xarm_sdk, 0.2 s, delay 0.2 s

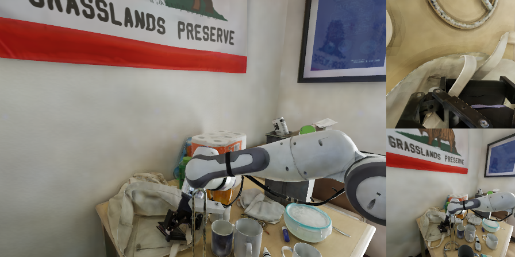R 772 241 40, -4 40 -91, 9 91 40, 82. Camera 264 565 575, 78 -59 -21, -60 -80 1
arm.set_servo_cartesian([771.8, 240.7, 39.8, 156.5, -4.2, 176.0])
arm.set_gripper_position(792)

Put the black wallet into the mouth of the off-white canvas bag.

arm.set_servo_cartesian([774.1, 237.8, 41.1, 156.6, -3.9, 175.8])
arm.set_gripper_position(405)
